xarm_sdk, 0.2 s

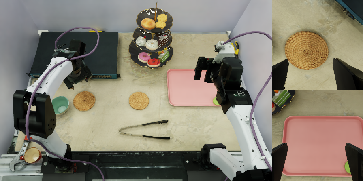R 331 -297 239, 90 -1 -44, -1 -100 0, 87. L 348 266 112, 30 25 -92, 60 -80 -3, 66. Camera -147 16 954, 47 -2 -88, -2 -100 1
right.set_servo_cartesian([331.3, -297.2, 239.3, 179.6, -63.9, -0.3])
right.set_gripper_position(841)
left.set_servo_cartesian([347.7, 266.4, 111.9, -178.4, -22.8, 35.9])
left.set_gripper_position(635)

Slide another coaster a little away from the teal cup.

right.set_servo_cartesian([331.3, -297.2, 239.5, 179.6, -64.0, -0.3])
right.set_gripper_position(846)
left.set_servo_cartesian([357.4, 282.0, 102.8, -179.4, -23.2, 32.4])
left.set_gripper_position(630)
